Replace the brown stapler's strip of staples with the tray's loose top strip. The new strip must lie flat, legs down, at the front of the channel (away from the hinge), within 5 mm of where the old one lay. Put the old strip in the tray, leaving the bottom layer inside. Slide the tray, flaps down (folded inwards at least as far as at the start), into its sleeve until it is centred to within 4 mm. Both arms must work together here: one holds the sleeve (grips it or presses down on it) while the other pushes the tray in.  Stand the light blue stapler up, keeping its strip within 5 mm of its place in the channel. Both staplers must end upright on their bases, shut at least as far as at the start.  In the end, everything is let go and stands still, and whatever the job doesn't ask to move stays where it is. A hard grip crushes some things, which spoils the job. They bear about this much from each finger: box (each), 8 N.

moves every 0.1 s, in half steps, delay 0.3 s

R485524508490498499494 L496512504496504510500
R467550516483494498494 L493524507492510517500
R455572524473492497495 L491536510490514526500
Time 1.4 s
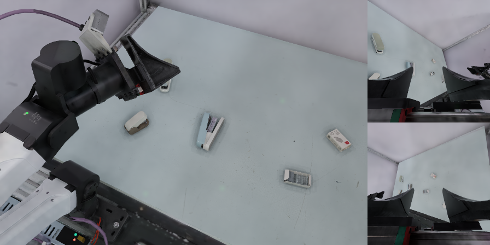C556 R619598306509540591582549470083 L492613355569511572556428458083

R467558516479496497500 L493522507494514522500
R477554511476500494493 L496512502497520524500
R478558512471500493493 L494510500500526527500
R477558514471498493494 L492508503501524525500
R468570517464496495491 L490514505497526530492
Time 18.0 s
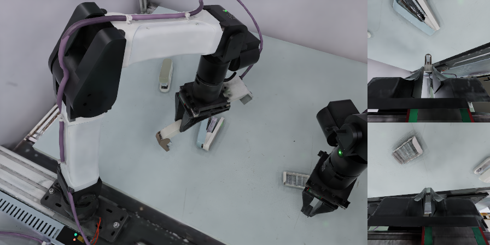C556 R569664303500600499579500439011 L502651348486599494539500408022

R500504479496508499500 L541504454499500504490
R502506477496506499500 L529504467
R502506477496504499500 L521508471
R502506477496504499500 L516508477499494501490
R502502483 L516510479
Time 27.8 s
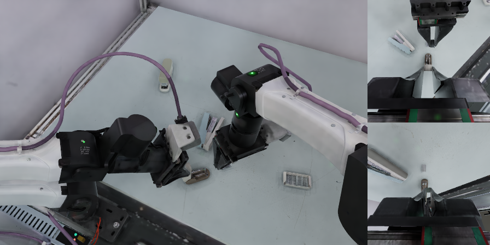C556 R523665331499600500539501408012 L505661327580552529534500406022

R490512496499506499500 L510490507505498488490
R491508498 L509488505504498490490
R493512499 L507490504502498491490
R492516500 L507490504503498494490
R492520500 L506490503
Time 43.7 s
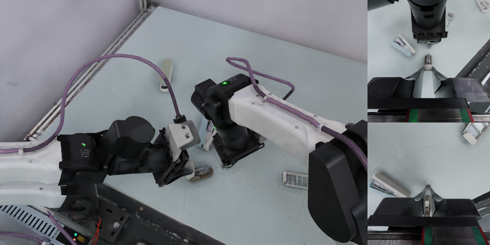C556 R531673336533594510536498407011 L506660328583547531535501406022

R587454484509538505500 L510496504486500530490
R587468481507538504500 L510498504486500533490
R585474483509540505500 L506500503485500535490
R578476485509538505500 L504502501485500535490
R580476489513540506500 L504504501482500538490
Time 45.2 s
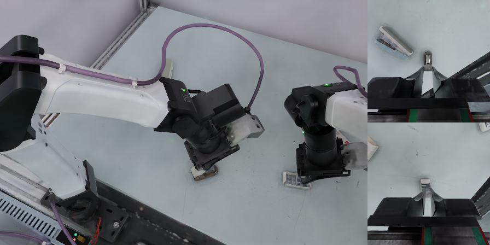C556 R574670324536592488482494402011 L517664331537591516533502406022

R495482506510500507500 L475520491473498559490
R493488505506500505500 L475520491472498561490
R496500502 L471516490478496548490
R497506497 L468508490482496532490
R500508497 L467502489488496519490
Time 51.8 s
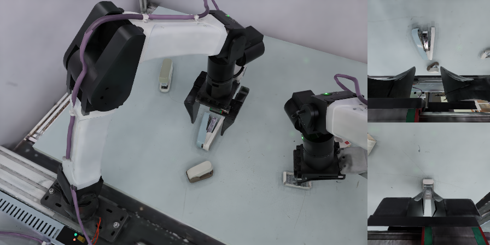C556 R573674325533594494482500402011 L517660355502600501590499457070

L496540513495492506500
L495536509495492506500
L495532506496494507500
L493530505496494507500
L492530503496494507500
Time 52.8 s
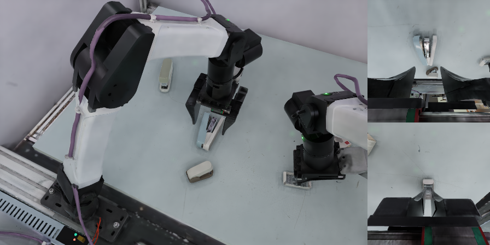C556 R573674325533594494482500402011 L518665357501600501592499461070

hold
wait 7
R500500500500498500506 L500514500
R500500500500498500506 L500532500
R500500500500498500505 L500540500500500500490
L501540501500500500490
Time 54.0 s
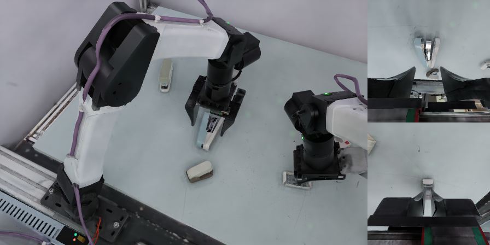C556 R573674325533594494482500402012 L517667358500600500593500462070

R499488501 L506530505501500499492
R499476501 L504524504
R500476503 L503518503
R499468504 L501514501
R498462511 L501512501
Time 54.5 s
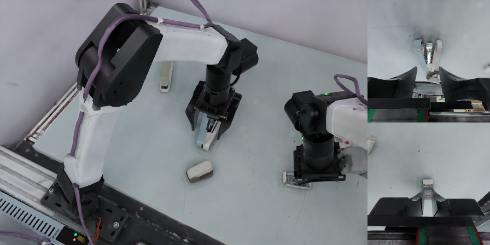C556 R573674325533594493483499401016 L517671357500600500593500462061

R498456514507500501500 L500512500
R498458517509500502500 L500512500
R498462517509500502500 L499510499
R497466519509500502500 L500504500
R495466520511484502506
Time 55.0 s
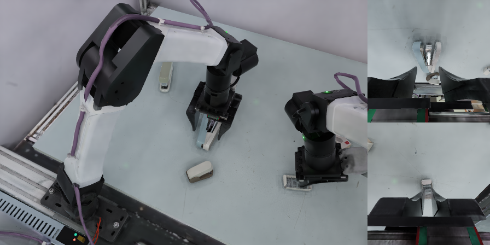C556 R573673323534593490483496402016 L517672357500600500593500462061

R496468523511468502506
R496470523511454502510
R494470524513446504507
R493472526513440504511
R492474527513438504507
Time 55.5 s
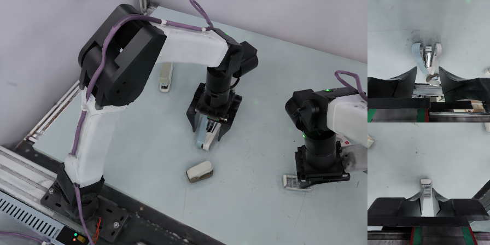C556 R573672323534593491490494401022 L517673358500600500593500462061

R490476529514438505510
R492476527516438503506
R492476530516436503510
R489474533517436505507
R489474536517436505511
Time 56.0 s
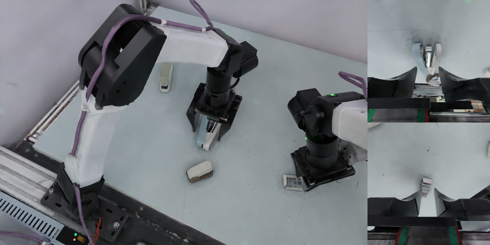C556 R574671323534594499519493402034 L517673358500600500593500462061

R486474533516436506507
R483474533516436506510
R479474535516436509506
R476474535515436511510
R476474535516436512507
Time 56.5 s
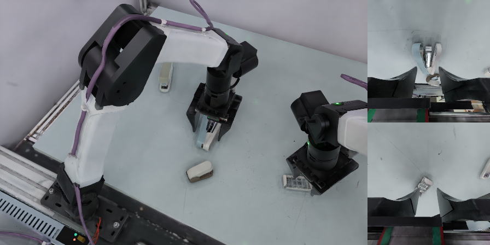C556 R574671322532594510552491415049 L517673358500600500593500462061

R476474535516436512511
R478474534516436512507
R478472537518436513510
R479472538518436513506
R479472538516436515510
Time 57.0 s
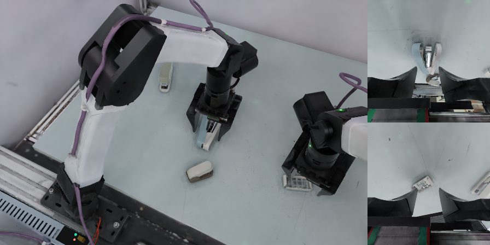C556 R574672322525595518579491439062 L517673358500600500593500462061

R479470538518436513507
R479472538518452513505
R479472535519468512500
R479470535519482512500
R481470534519490512500
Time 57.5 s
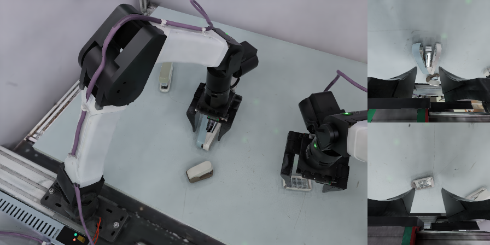C556 R573672323515596523595492470077 L517673358500600500593500462061

R482472532519494512500
R481470534521496513500
R483474531519498512500
R489482525513500509500
R494494513506500505500
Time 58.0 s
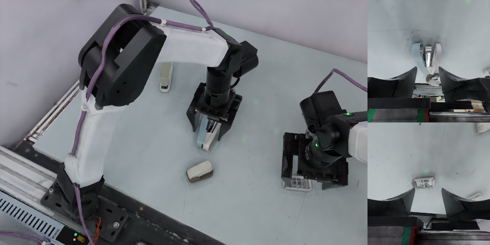C556 R572671324510596526598494483077 L517673358500600500593500462061

R499504504
R501504499
R501504499
R503504497
R503504497
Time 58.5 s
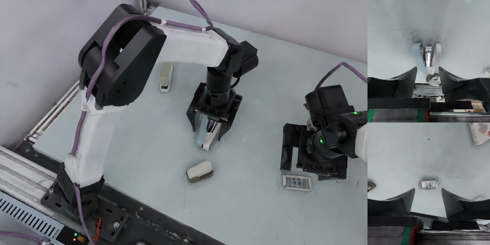C556 R570667328505594533599501484077 L517673358500600500593500462061

R503504497
R503504497
R503504497
R501504499
R501504499
R501504499
R501504499
R501504499
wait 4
R500508497500498497500 L500500500500500500484
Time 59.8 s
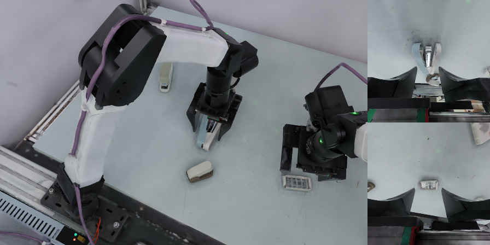C556 R570668327505594532599501484077 L517673358500600500593500463061

R501520496500496497500 L500500500500500500484
R502530491501492499500 L500500500500500500472
R502538489501490499500 L500500500500500500482
R501530493501492499500 L500500500500500500487
R499516504504496501500 L500500500500500500492
R495506512506498503485 L500500500500500500492
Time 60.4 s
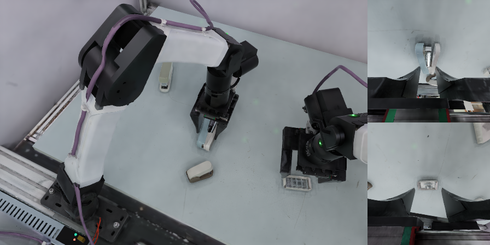C556 R571670326505595531599500485077 L517673358500600500593500463039

R496504510506498503485 L500500500500500500492
R497504506504498501488
R496504504
R497504503
hold
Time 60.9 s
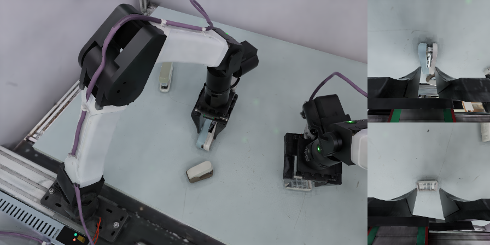C556 R571673325505595531599499488064 L517673358500600500593500463037

hold
R499502499500500500484 L500482500
R499500499499500501484 L500464500
R499500499499500501488 L502452510510512504490
L501444520520524505490
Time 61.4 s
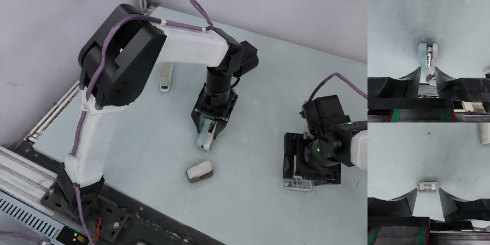C556 R571673326505594533599499488061 L517673358500600500593500463037

R498504496 L501446528527536508490
R498510496 L499448534533544511490
R500510497 L503454532537550509490
R500508497 L503460530540550509490
R500506497 L503464530543550509490
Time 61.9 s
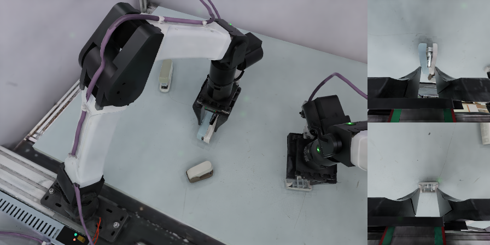C556 R571673326504594533599500488048 L518667361498600507590505457037

R500504497 L503464532544550508490
R500492497 L503468535546550506490
R500478497 L505472537546550506490
R500466497 L508474539546550506490
R500454497 L512472543547552505490
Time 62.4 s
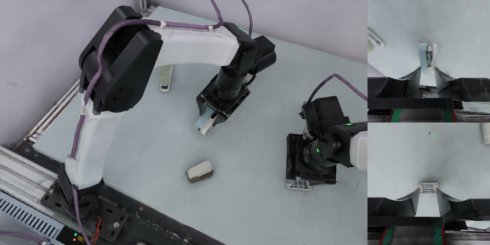C556 R571674326504594533599500488048 L518665365494597525574521436037

R500454500 L516470544548552503490
R499456507 L516468544548550503490
R499460510507500501500 L521464546550550502490
R498462511507500501500 L524462545551550500490
R498462514509500502500 L524460545551550500490
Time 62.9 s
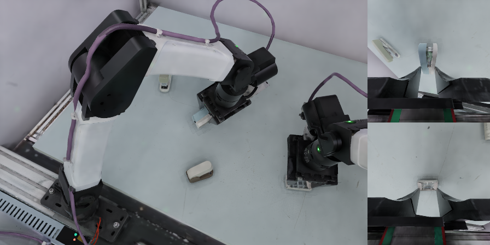C556 R571673325505595530599499488048 L518666369497591541555536425037

R498462514510502501500 L525458544552550501490
R498466514510500501500 L529454545552550499490
R499476510507500501500 L532452545552548499490
R499492504 L533450544554548497490
L533448544554548497490
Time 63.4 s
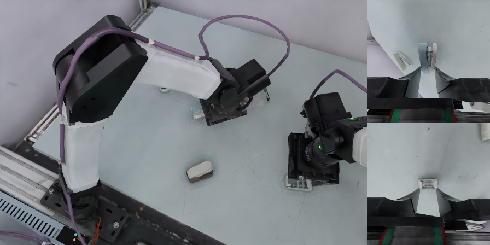C556 R571671325504595530599499488048 L518667373506582557530553421037

R501508496 L533448541554548497490
R500506497 L533444541554548494490
R501506499 L535442539555548493490
R501506499 L536440538553550492490
R501506499 L538446545552550490490
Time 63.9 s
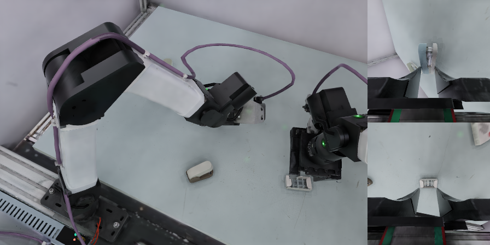C556 R571667326504594533599500488048 L519668378521569569501570429037

R501506499 L538454550552550490490
R501506499 L538468548548544489490
R501506499 L535484539541538491490
R501506499 L531488528535532491490
R501506499 L529478521532528488490
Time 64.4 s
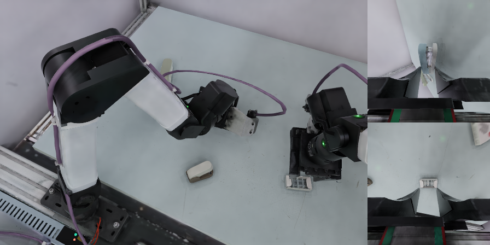C556 R571667326504594533599500488048 L521668384539555574481583448037

R500506500 L523480516526524489490
R500506500 L516482509521518492490
R500504500 L511488502515514492490
L507494498511510494490
L504500496508508494490
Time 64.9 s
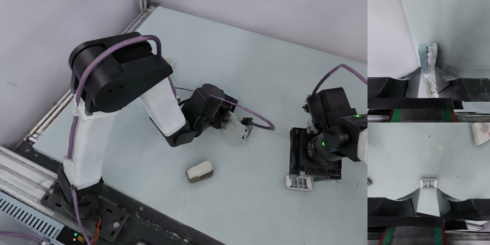C556 R571668326504594533599500488048 L524671389550545574474589463037

L501504496507506495490
L498504493506504497490
L495502493504504498490
L494502492
L494502492
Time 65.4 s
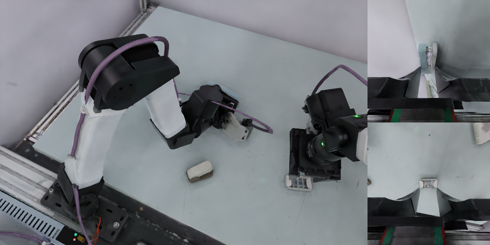C556 R571668326504595532599500488048 L526671390553541574476591467037

L494502492
L494502492
L495502493
L497502494
hold
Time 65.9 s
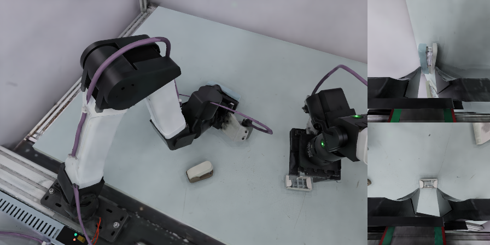C556 R571668326504595532599500488048 L526671390554540574476592468037

hold
hold
hold
R519488520497492500500 L500502500500500500514
R540478539493484499500 L500502500500500500509
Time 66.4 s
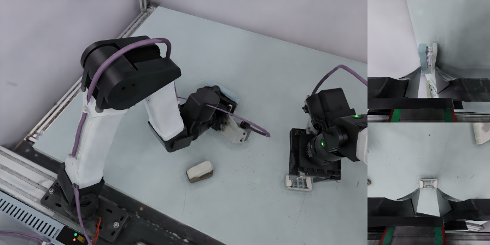C556 R571668326504595532599500488048 L525671389555539574476592469037

R548472548491478498500 L500504500499500501507
R555478552486468498500
R553490543479456497500
R556500542474450499500 L497494494
R559504542472446499500 L491490489
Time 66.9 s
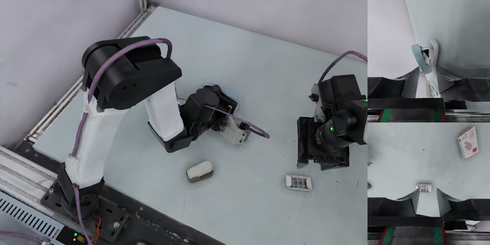C556 R577665333504594533600498492048 L525672389555539574475592470046

R541504521476456500500 L491490489
R539500519476456500500 L488486484
R539500519475452501500 L488482481
R529498515479462503500 L491482483
R536508519479464503506 L489476482
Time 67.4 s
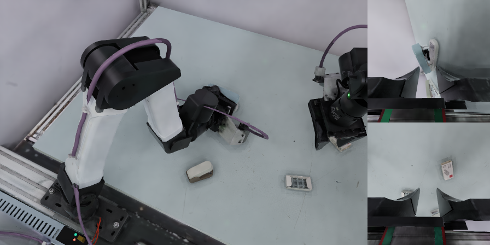C556 R589665346501597524599495515048 L524672389555540574475592470045

R536514508476464503506 L489472482
R529514513478468504505 L489458479503498494509
R522518506482476505500 L492444476503498494509
R514520488482482505500 L496420480502498491507
R508516488485486505500 L496404483504498490500
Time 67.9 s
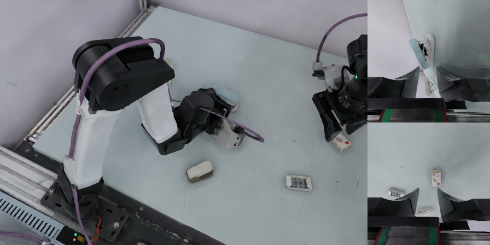C556 R597666354499599517593495536053 L521672386554542573472591468046

R507514498489488506500 L495394485504496490500
R509516502492490506500 L491398483501496493500
R504512496492492506500 L501436474487500494500
R499508489492494506500 L514468470473502492500
R494502486492496506500 L524488470461506486500
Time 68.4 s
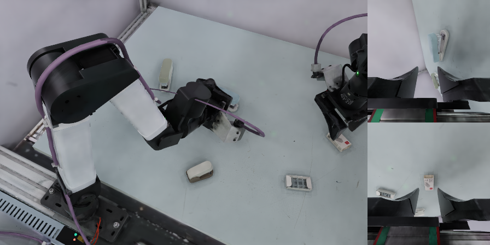C556 R601669357499599512590496544053 L520660383556540573474592470053

R492498488493498507500 L534490471457508482500
R491498489493498507500 L538482470453510477500
R491500489493498507500 L541476470453510474500
R494502489495500506500 L538474473453508474500
R495504490494500503500 L536474475453508474500
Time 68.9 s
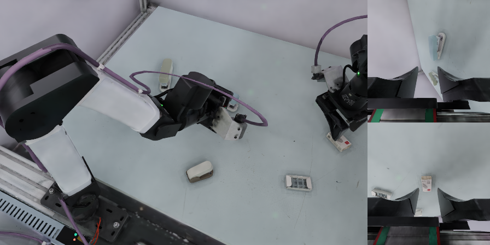C556 R603670358498599511589496546053 L519657378557550566473587458053

R498502493 L534474474453508474500
R498502496 L536470475455508473500
L530466481468506476500
L530464484473504479500
L529464486479504481500
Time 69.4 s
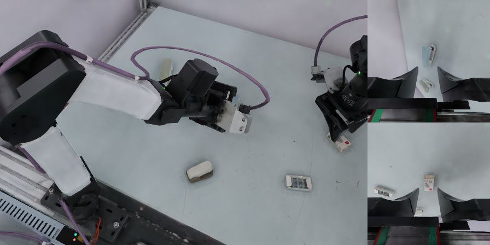C556 R602671357496600508588500547053 L524659373565562545477572434053

L532462488481504480500
L532462491482504481500
L531464493484502482500
L527464497488502484500
L523466502494500486500
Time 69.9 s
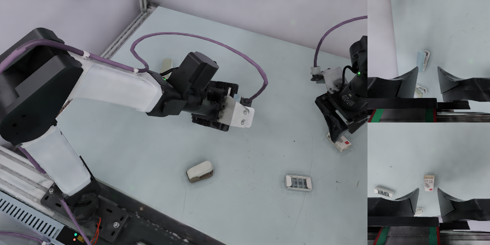C556 R602671356496600508588500547053 L527659369569564532479561424053

L519470506497500489500
L517468508499498489500
L519468509499498489500
L518468510501498490500
L516470509501498490500
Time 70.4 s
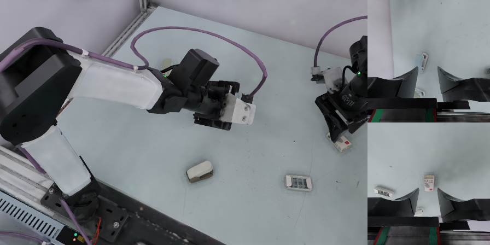C556 R602671356496600508588500547053 L528659367572564527479557420053

L510478507501498493500
L504488504
L503492503
L503492503
L501492501
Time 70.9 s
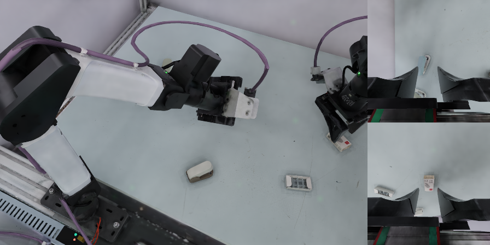C556 R602671356496600508588500547053 L530656368574562527482557420053

L501494501
L501494501
L501494501
L501494501
L501494501
L501494501
L501494501
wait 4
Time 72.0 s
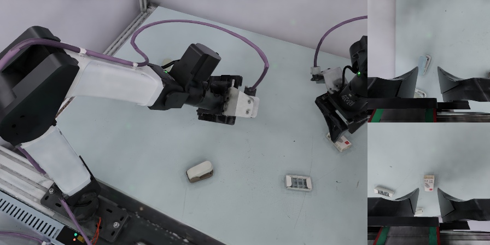C556 R602671356496600508588500547053 L530655368574561527483557420053

hold
R501510501
R503518503
R503524503500502500500
R502530504
R503526506
R503528506501502501491
R502532504500502500491
R503536503499502501492
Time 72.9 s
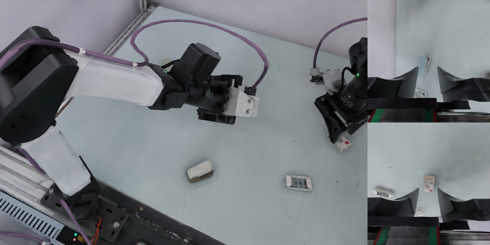C556 R602672356496600508588500547053 L530655368574561528483557420053

R504532501
R503528503
R503526500
R503524500
R503522500
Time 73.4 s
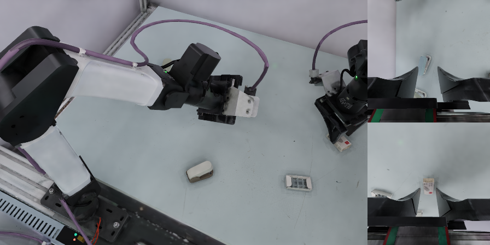C556 R602674357496600509588500547044 L530655368574561528483557420053

R504522498
R503516497
R504506498
hold
R501494501
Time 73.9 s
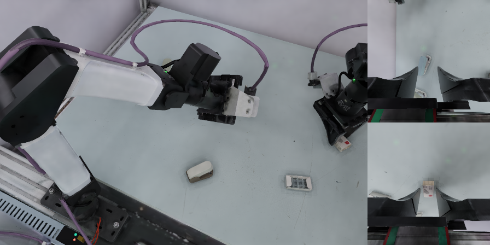C556 R602677357496600508588500547044 L530655368574561528483557420053

R500494503
R499494501
R499494501
R497494503
R499496501
R499496501
R499496501
R499496501
R499496501
R499496501
R499496501
R499496501
R499496501
R499496501
R499496501
R499496501
R499496501501500499491
R499496501500500500491
R499496501500500500493
R499496501
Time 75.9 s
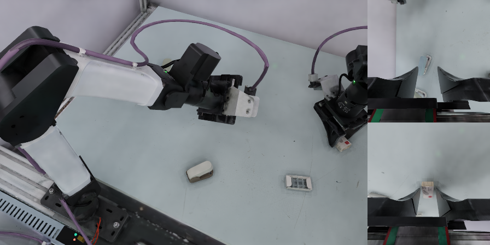C556 R603678357496600507589501546043 L530655368574561528483557420053

hold
hold
R499500499500500500492
R500500500500500500492
R499500499500500500494
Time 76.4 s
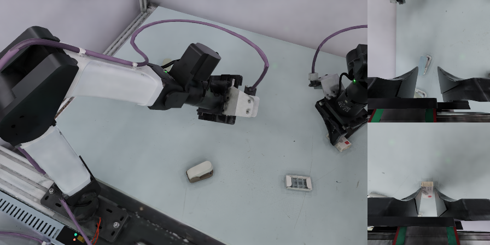C556 R603677357496600508589500546036 L530655368574561528483557420053

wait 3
R499488499
R499476499
R477458493500486500500
R456442490503472500500
R444448485503458500500
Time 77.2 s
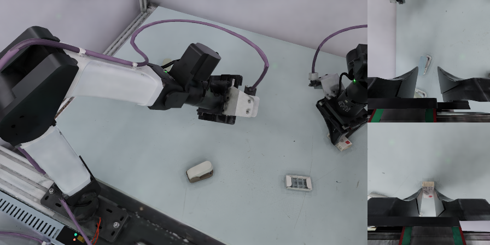C556 R603677357496600508589500546031 L530655368574561528483557420053

R437452483503448500500
R447464484503452500500
R465482485501460501500
R474494484499466501500
R478496486500468500500
